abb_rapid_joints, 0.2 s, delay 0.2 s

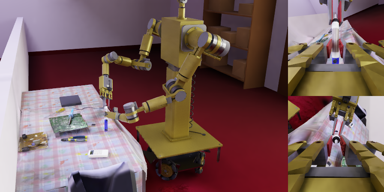R joints -68 106 -119 82 28 -75 91, 531 -5 169, 18 68 -71, 80 32 51, 19. L joints -113 -102 86 -53 -66 70 121, 540 55 125, 23 -94 -26, -93 -13 -35, 18. Torso joints 16. Base. Camera 916 1824 907, -32 -88 -34, -94 34 0
T_ROB_R: MoveAbsJ [-68.2,105.7,-118.8,82.5,28.0,-75.4,91.5], vmax, fine, tool0;
T_ROB_R: g_MoveTo 19.3;
T_ROB_L: MoveAbsJ [-113.3,-101.7,86.0,-52.6,-66.4,69.8,121.3], vmax, fine, tool0;
T_ROB_L: g_MoveTo 17.9;
Set_torso [15.5];
Set_base [0.0,0.0,0.0];

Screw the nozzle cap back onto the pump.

T_ROB_R: MoveAbsJ [-68.5,107.7,-116.4,82.1,26.2,-76.6,115.7], vmax, fine, tool0;
T_ROB_R: g_MoveTo 12.1;
T_ROB_L: MoveAbsJ [-113.5,-101.7,86.2,-52.4,-66.4,69.9,121.8], vmax, fine, tool0;
T_ROB_L: g_MoveTo 0.0;
